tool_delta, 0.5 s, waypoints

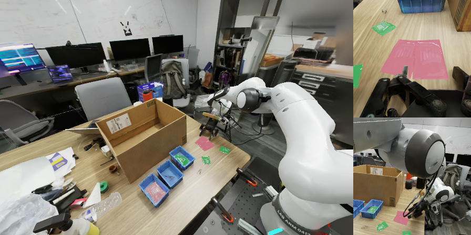R 175 725 709, -53 57 -63, -72 10 69, 76. Camera 738, -3 59 81, 100 5 0

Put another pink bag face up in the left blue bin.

R502500501500500500457
